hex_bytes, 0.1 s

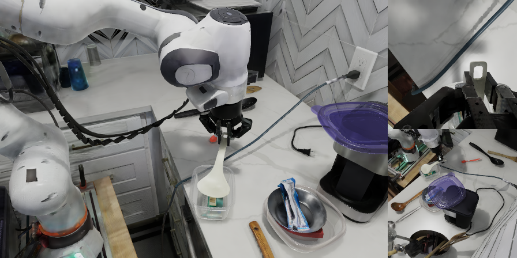R 75 445 572, 5 97 22, 95 2 -31, 19. Camera 592, -1 58 81, 100 2 0

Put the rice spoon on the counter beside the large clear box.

76D8647D77FF7F97DAFF8
